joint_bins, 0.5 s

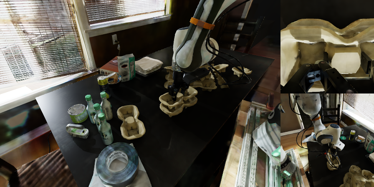R joints -6 18 -5 -151 4 166 6, 401 -86 79, -4 -1 -100, 34 94 -2, 57. Camera 199 506 540, 50 -64 -58, -80 -59 -4

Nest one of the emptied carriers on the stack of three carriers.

124 140 132 131 128 137 127 47
